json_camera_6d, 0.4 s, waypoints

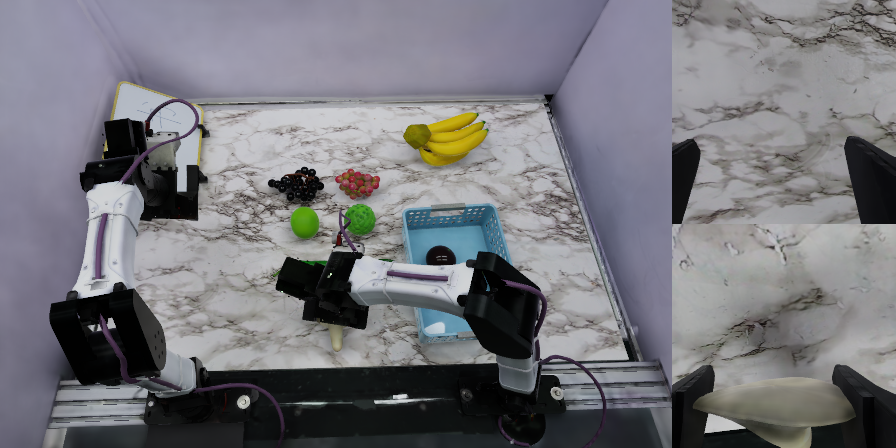R -1 187 945, 3 19 98, 99 15 -6, 71. L -325 -22 918, 0 4 100, 100 0 0, 89. Camera 964, 0 -49 -87
{"right": {"position": [-0.001, 0.187, 0.945], "rotation": [0.154, -0.970, 0.188, 0.988, 0.146, -0.056], "gripper": 0.071}, "left": {"position": [-0.325, -0.022, 0.918], "rotation": [-0.001, -0.999, 0.040, 1.000, -0.001, -0.002], "gripper": 0.089}}

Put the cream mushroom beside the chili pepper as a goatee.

{"right": {"position": [0.005, 0.201, 0.969], "rotation": [0.133, -0.978, 0.159, 0.989, 0.121, -0.084], "gripper": 0.031}, "left": {"position": [-0.325, -0.022, 0.918], "rotation": [0.000, -0.999, 0.040, 1.000, 0.000, -0.004], "gripper": 0.089}}
